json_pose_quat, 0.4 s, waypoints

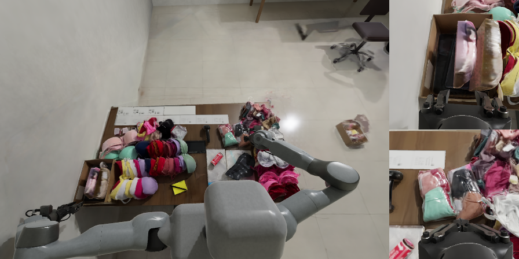R 534 -320 223, 42 0 -91, 0 -100 0, 0. L 147 767 235, 45 0 -89, 0 -100 0, 52. Camera 40 55 1326, 47 -1 -88, -4 -100 -1
{"right": {"position": [0.534, -0.320, 0.223], "rotation": [0.000, 0.977, 0.000, 0.215], "gripper": 0.000}, "left": {"position": [0.147, 0.767, 0.235], "rotation": [0.002, 0.973, 0.002, 0.232], "gripper": 0.052}}

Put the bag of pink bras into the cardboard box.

{"done": true}
